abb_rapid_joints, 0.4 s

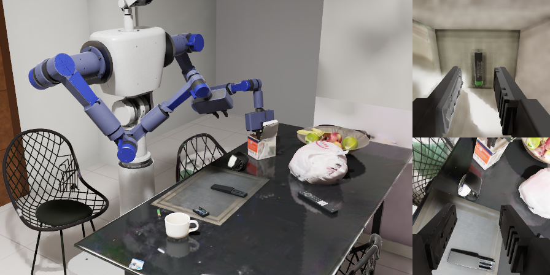R joints -66 114 59 -98 29 100 -62, 354 159 314, -1 71 -70, 93 27 26, 32. L joints 83 61 -81 -108 -34 97 8, 347 545 78, 18 -10 -98, -43 -90 1, 23. Camera 1347 -1410 891, -53 78 -34, 83 56 0
T_ROB_R: MoveAbsJ [-66.0,113.8,58.7,-97.9,29.4,99.7,-62.1], vmax, fine, tool0;
T_ROB_R: g_MoveTo 31.6;
T_ROB_L: MoveAbsJ [83.3,61.0,-81.3,-108.4,-33.6,96.7,8.5], vmax, fine, tool0;
T_ROB_L: g_MoveTo 22.8;

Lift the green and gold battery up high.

T_ROB_R: g_MoveTo 32.3;
T_ROB_L: MoveAbsJ [78.4,56.1,-86.2,-118.4,-42.6,110.3,3.7], vmax, fine, tool0;
T_ROB_L: g_MoveTo 29.5;
